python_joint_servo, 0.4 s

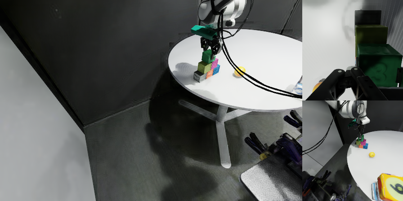R joints 7 56 -15 -75 16 129 73, 742 -49 138, 1 1 -100, 99 11 1, 49. Camera 134 551 614, 67 -23 -70, -43 -90 -11
arm.servo_j([0.126, 0.980, -0.267, -1.310, 0.284, 2.244, 1.272])
arm.gripper.move(0.049)

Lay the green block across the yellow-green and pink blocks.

arm.servo_j([0.130, 0.980, -0.271, -1.309, 0.276, 2.238, 1.278])
arm.gripper.move(0.009)
